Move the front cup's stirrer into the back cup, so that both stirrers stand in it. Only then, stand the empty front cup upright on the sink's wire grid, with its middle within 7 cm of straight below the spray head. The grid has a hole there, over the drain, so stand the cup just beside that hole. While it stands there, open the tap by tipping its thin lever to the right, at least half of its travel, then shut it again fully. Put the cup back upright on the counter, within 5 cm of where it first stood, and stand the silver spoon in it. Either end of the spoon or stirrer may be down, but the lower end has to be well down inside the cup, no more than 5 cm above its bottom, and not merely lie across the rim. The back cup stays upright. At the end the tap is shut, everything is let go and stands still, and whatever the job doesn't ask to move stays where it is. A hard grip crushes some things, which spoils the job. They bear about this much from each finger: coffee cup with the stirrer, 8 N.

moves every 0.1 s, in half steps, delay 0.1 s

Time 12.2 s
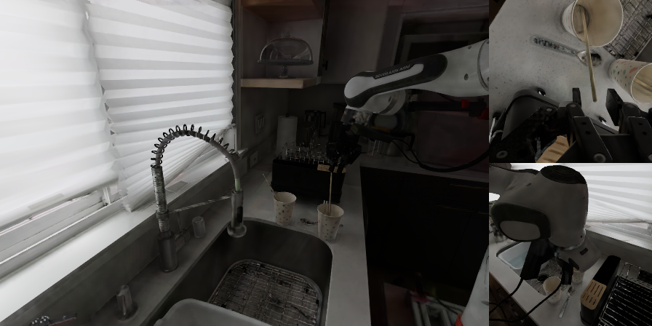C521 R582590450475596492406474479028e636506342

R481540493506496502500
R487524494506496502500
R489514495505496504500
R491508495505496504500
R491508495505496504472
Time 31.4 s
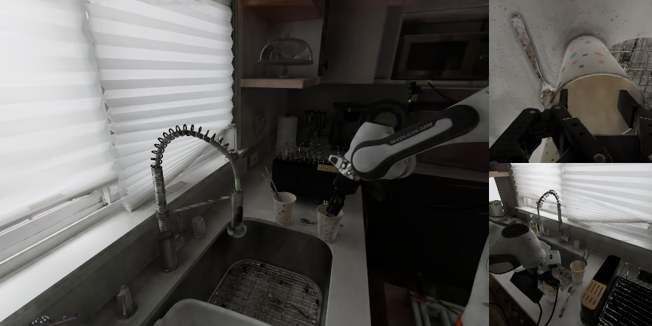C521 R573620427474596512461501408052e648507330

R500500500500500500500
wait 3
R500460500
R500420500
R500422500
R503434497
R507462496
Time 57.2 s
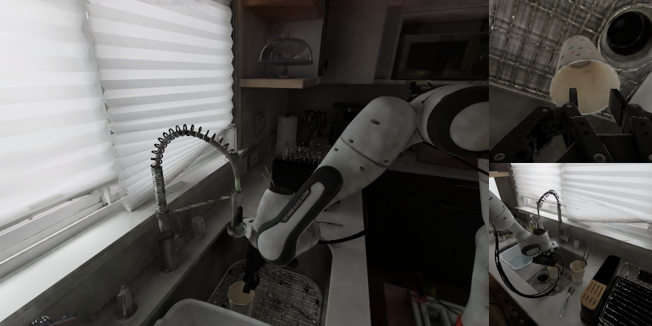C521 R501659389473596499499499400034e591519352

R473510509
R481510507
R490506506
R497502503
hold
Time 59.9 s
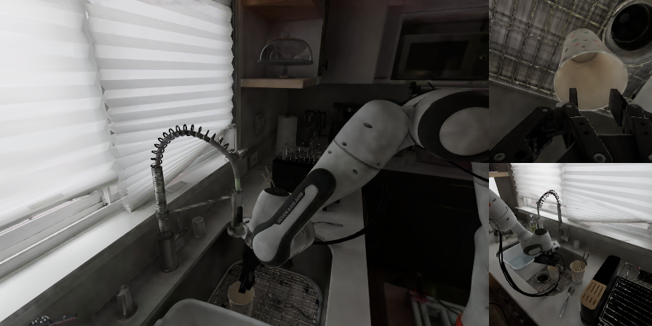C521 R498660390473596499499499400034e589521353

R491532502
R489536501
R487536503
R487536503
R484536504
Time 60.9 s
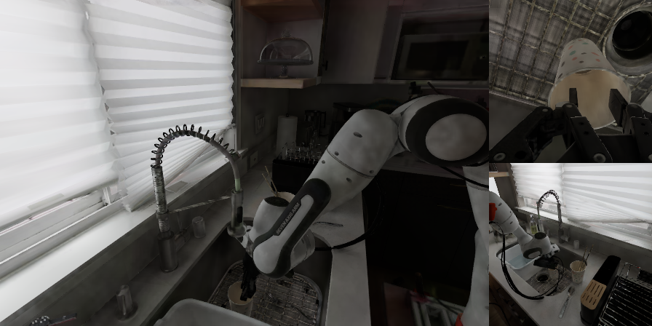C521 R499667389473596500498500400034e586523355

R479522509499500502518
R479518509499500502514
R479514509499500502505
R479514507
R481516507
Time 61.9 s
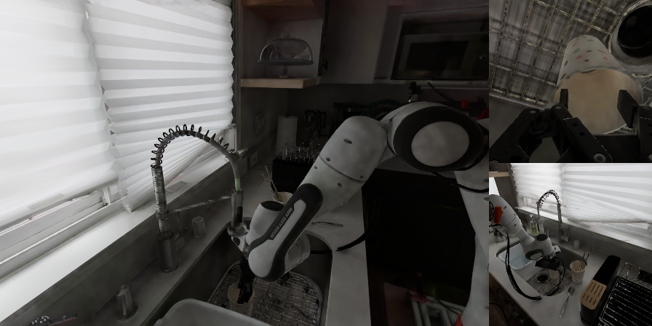C521 R496671390473596500498500400051e582526356

R501500498
R502506499
R504508499
R504512499
R504516501
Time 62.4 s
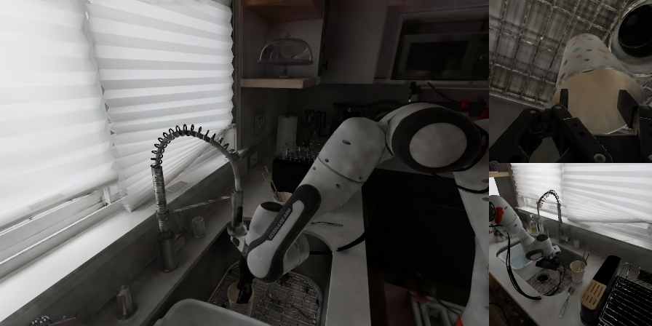C521 R496672389473596500498500400051e582527357

R504512501
R504514501
R506514502
R506516502
R506518502
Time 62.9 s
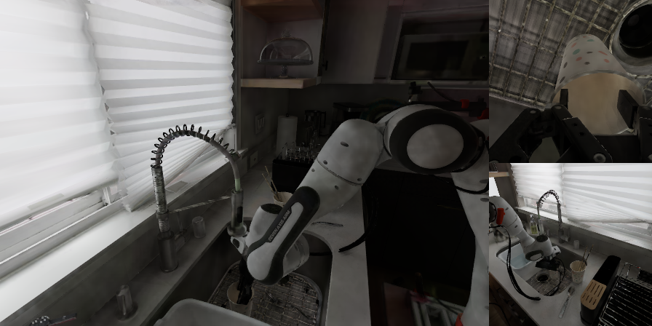C521 R496672389472596501498500400051e581528357

R506522502
R506524502
R506522500
R508522500
R500500500500500500500
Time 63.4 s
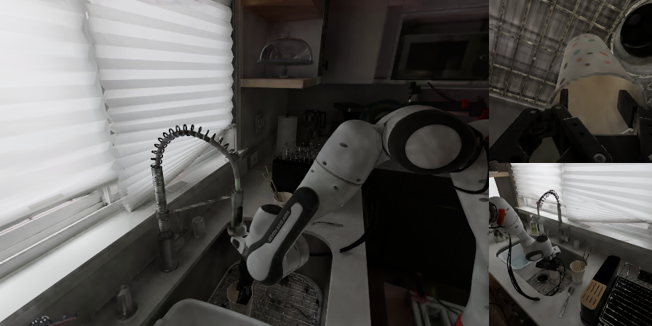C521 R495673390471596501498500400051e582527357

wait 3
R502460501
R502420501
R502422499
R509434496
R517458492
R523480492500502494500
R527492491500502494500
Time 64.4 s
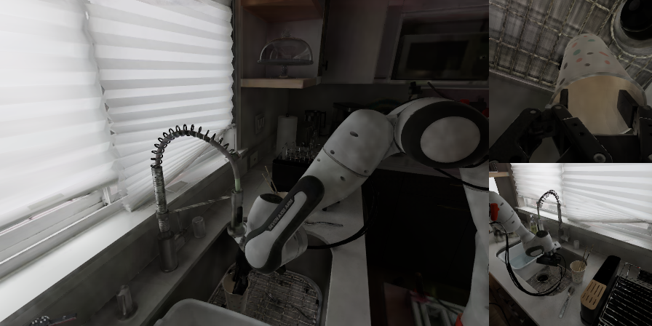C521 R492664391469595501499501400051e585524355

R523492492
R516490494
R509490496
R502492499
hold
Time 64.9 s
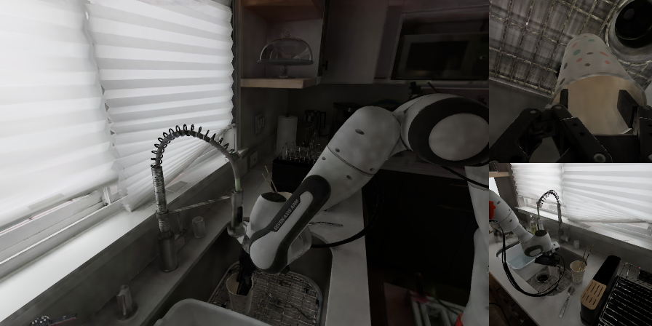C521 R496663389472596501498501400051e586523354

hold
R498504501
R498504501
R498504501
R498504501
R498504501
R498504501
R498504501
R498504501
R498504501
R498504501
R498504501
R495502503
R495502503
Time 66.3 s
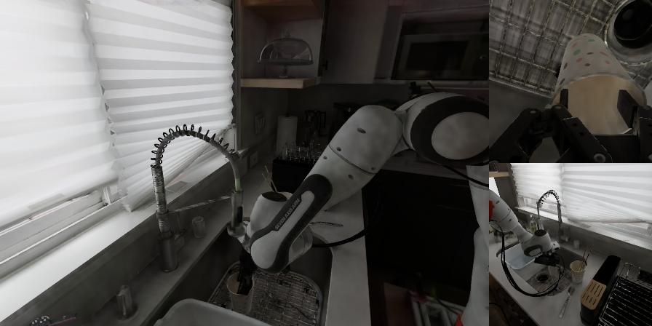C521 R496663389472596501498500400051e588521353

R495500503
R495500503
R513458512
R533418522
R555384528
R575362527
R594360520
R607368511
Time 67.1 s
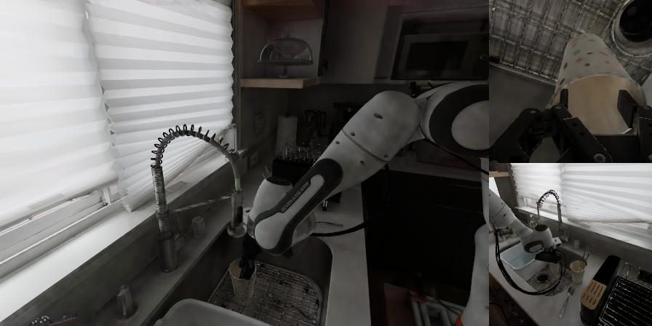C521 R500648396471596502497501400051e597516350

R621380505499504498500
R632390502499508498500
R649398500498514499500
R661402497498518499500
R627428490498514499500
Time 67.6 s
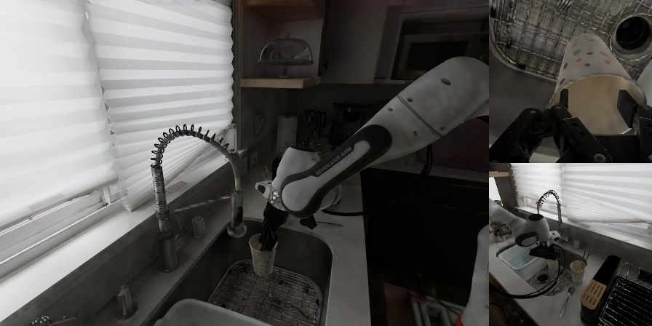C521 R518629401471596503492501400051e618508342

R614442486498512499500
R604452483498512499500
R605456488498514499500
R593462488498512499500
R594458489498512499500
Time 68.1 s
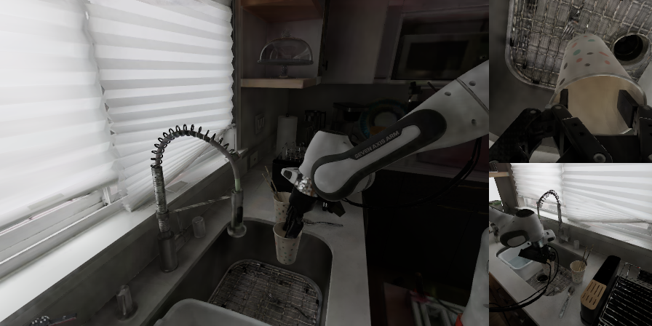C521 R535620402471596504485500401051e635506332

R598456490499514502500
R604454492499514502500
R586464489499512502500
R588466491499512502500
R590470496500514500500
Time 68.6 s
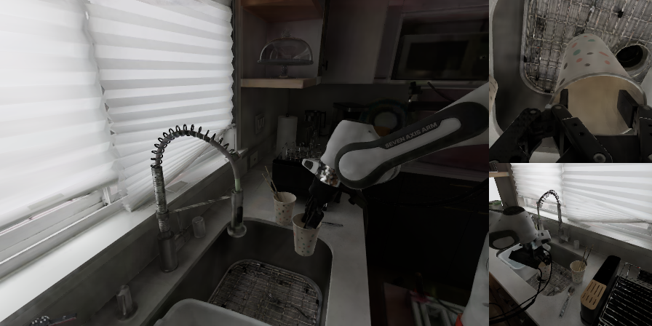C521 R549613403471595506479500402051e647508323

R596470504498514499500
R601476518498516501500
R600482528499516502500
R589490529499514502500
R583502538499512502500
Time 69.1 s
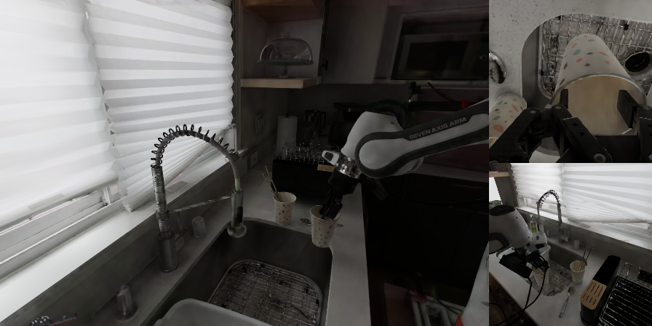C521 R564609409471595509469499405051e653510316

R577510544499510502500
R571516549500508500500
R554514538
R542522535500502500500
R533526532500502500500
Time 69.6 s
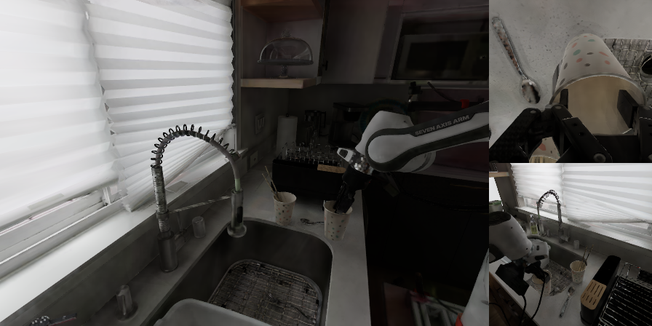C521 R576610417471595510462498407051e654511316

R530528533
R526526532502502499500
R518526524
R512524516
R508524508
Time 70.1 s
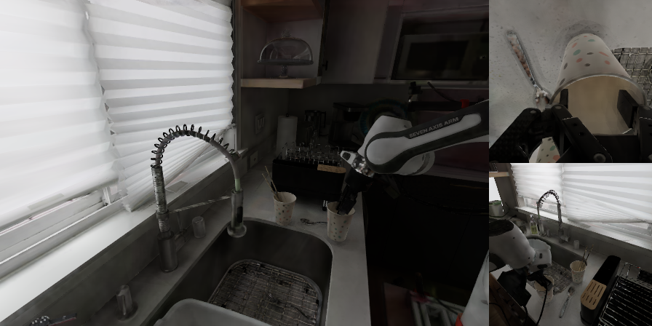C521 R579615421472595511460498409051e652509319

R507524506
R505524504
R506526502
R504522499
R502516499
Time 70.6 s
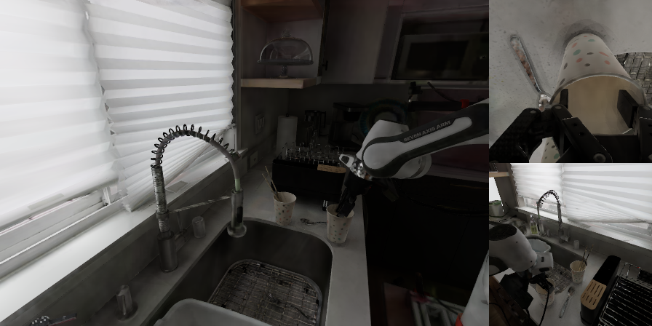C521 R580618422473596511459499409051e650509321

R501510496
R501506496501496502484
R499504496501496502484
R499504496501496502487
R499504496
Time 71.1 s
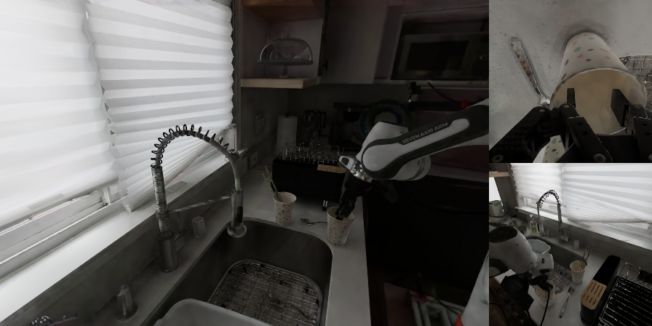C521 R580619423473596511460500408035e650508321

R499502496
R500500500500500500500
R500500500
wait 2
R498458501500498492500
R497416503499496483500
R491404518498492470500
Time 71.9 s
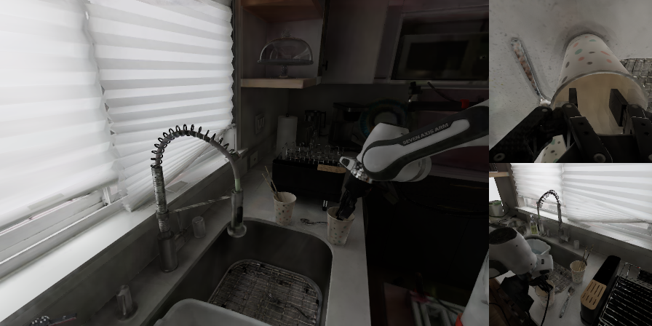C521 R580618422474596511463500407035e649508322

R486406536497494460500
R480440557496494449500
R476472572495494443500
R469502589494494438500
R464516600492494438500
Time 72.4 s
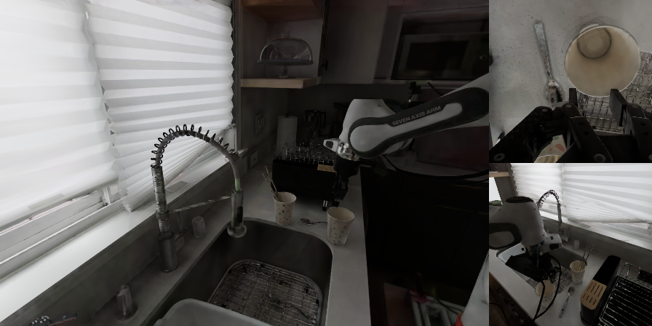C521 R576605428497599510473508404035e641507327

R465530596492494438500
R467538588492496438500
R474552570495496445500
R479558554496498453500
R487544538499502466500
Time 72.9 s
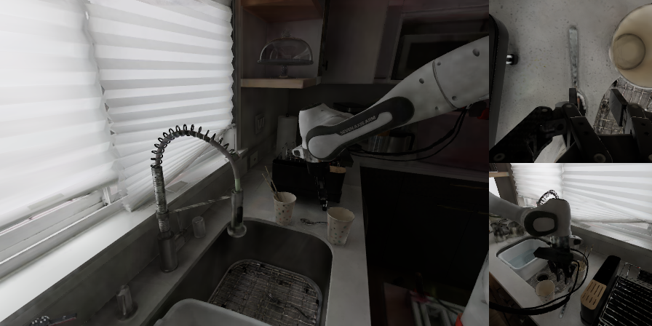C521 R571613441528596507485512402035e622507345

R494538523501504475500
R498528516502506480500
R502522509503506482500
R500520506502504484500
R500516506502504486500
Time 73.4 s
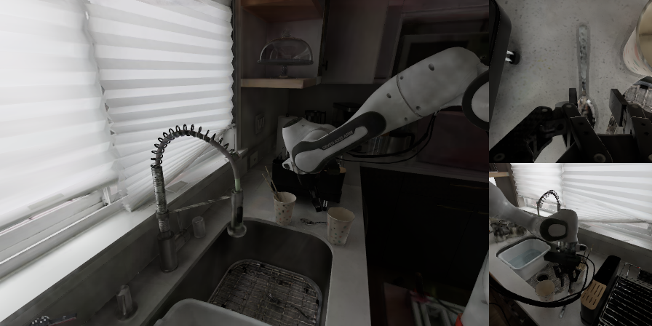C521 R570621443537593506488512401035e615510354

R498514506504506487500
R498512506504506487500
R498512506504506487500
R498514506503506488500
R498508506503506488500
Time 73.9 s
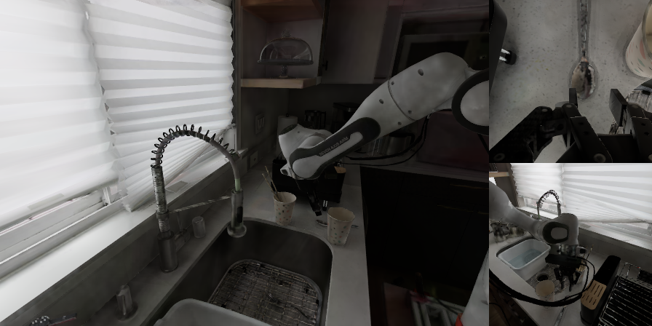C521 R570625443540591506489511401035e612511356

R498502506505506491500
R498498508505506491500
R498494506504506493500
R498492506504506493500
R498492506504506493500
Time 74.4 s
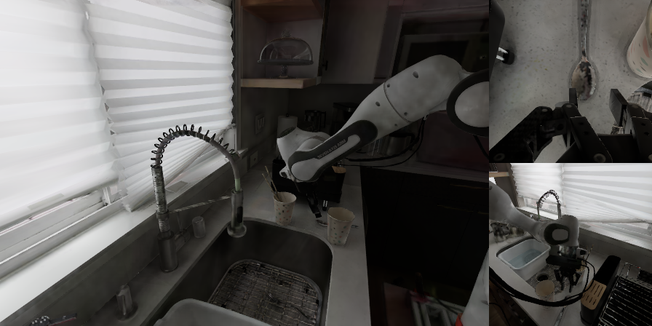C521 R570626443541591506489512401035e611512357

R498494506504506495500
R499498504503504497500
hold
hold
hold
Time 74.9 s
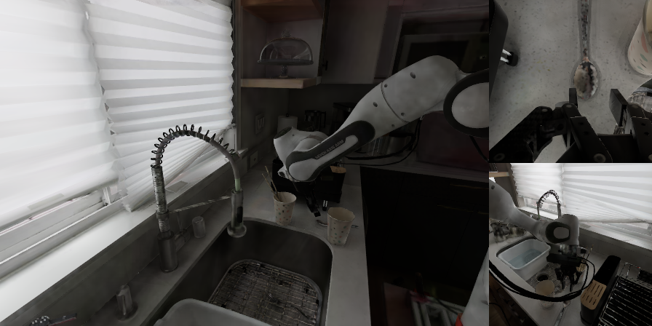C521 R570626443544590507487514402035e610512357

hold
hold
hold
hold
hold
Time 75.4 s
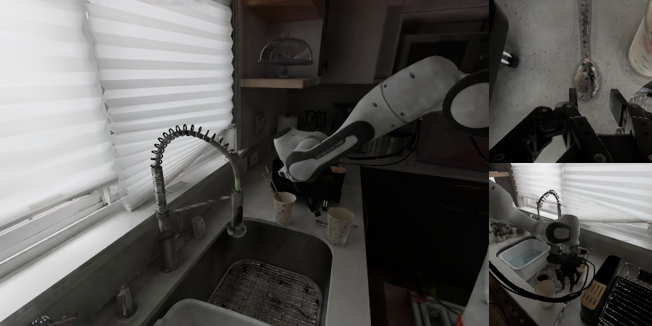C521 R570626444544590507487514402035e612512356

R510468503500498516500
R521436506500496531500
R531410507499494548500
R544396500499492556500
R557416489500490560500
R562442480500488560500
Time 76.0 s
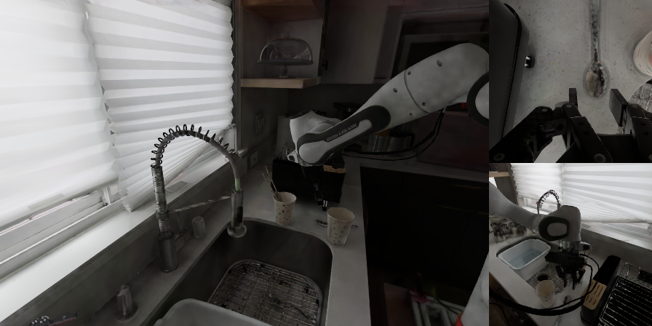C521 R575612448524597507485511402035e620508350

R571490470502488561500
R576524467502488561500
R557534468502492546500
R555546468503492542500
R546548469503492540500
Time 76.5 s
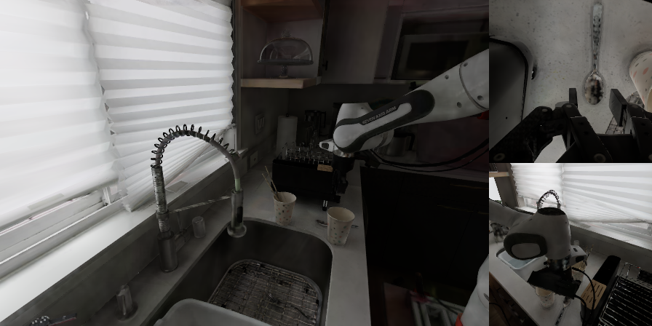C521 R588612446494600507485506401035e633506339

R545550471503492540500
R538538477503494532500
R531530479505494528500
R521524483505494526500
R517522484506494524500
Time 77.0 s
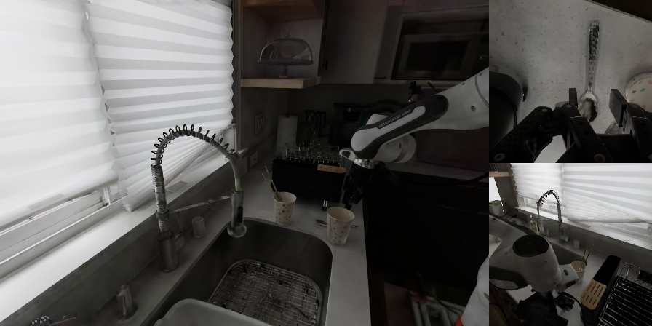C521 R597620444478597506487503401035e638506337

R514520485506496522500
R512516487505496520500
R508512488505496518500
R505510489505498518500
R505510489505498518500
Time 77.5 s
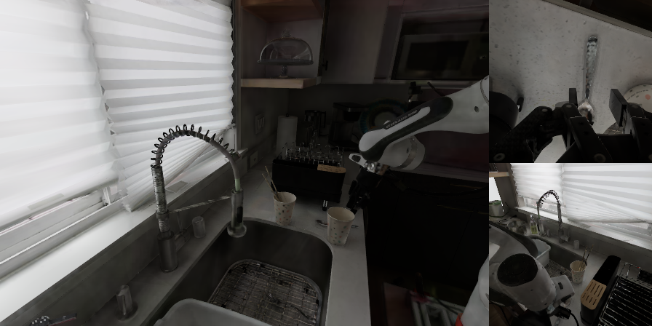C521 R601624443471596505488502401035e640506337

R505510489506498516500
R505508491506498516500
R500504492507498512500
R496502493507498510500
R493500494506498510500
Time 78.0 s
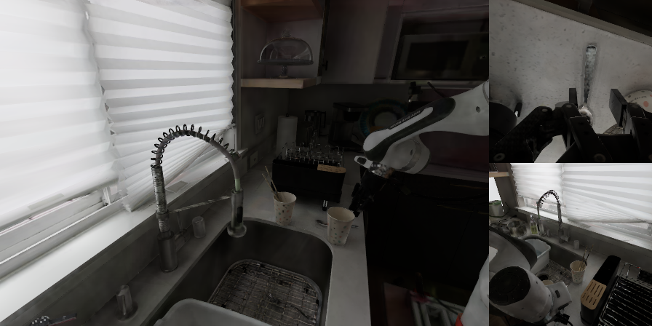C521 R603626442467594505488501401035e641506337

R491498493506498510500
R493498494506498510500
R493498494506498508500
R495498495504500507500
R495498495503500505500
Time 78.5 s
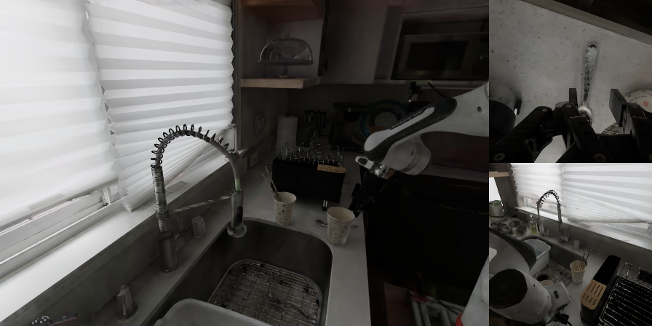C521 R602626442465593506489503401035e642506337

R497498497
hold
hold
hold
hold
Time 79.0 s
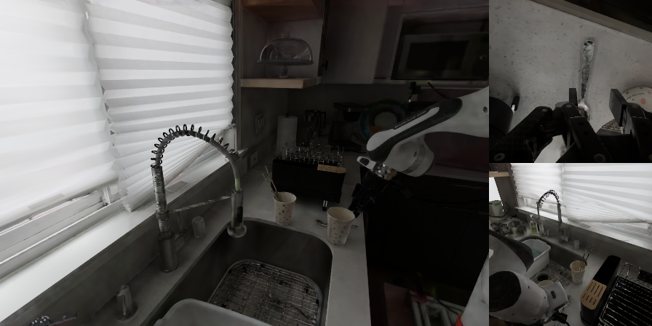C521 R601625441463593507489503401035e643506336

hold
hold
hold
hold
hold
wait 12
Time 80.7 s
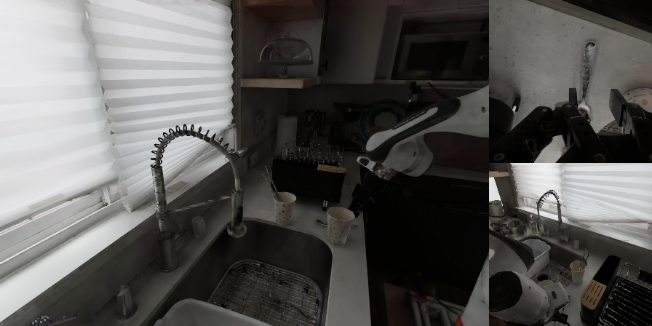C521 R602625442463593507489503401035e642506337

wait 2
R489524501500500500492
R478550504500502500492
R471568506500502500495
R471580506
R482572505
R491558504
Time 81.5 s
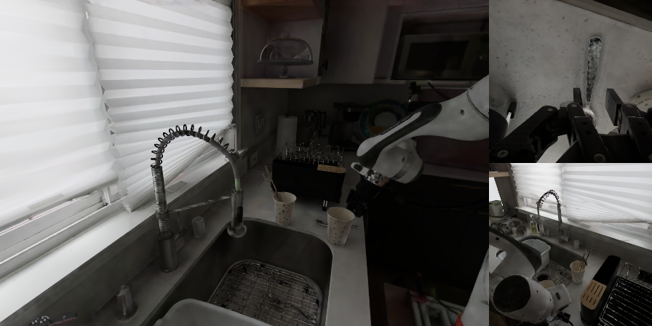C521 R596635442463592507487502401027e637506343

R498536506
R500520506
R502506507
R503500505
R503498503504500501473
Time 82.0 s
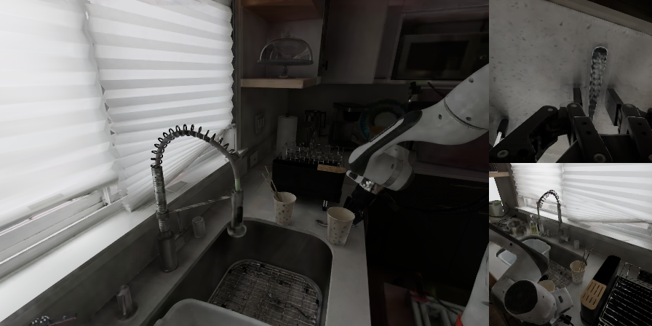C521 R595639443464593507487502401027e632507348

R503500503502500501473
R504500501502498501477
R502500499502498501486
R502500499502498501491
R502500499500500500491
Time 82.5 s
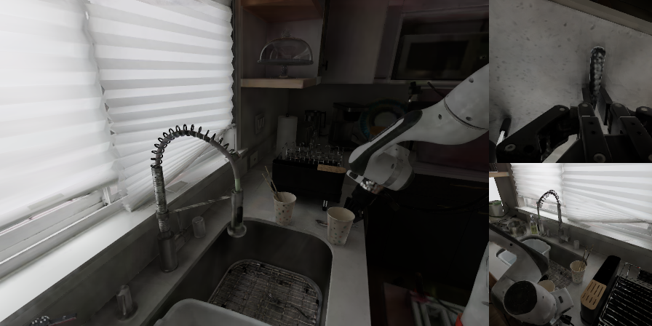C521 R596639443464593508488503401009e633507348

R501500498500500500491
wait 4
R510456494499500489491
R519410493498500479491
R524372490496502470491
R522342489494506469491
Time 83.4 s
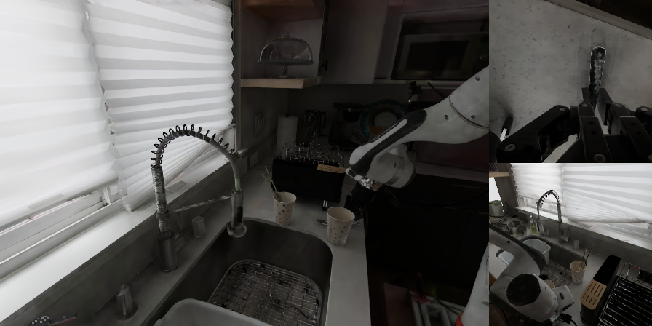C521 R597634443472596506491504400009e636506344

R522334489494508463491
R522338489494508455491
R516350494494508446491
R513360497493508442491
R510370503494508440491
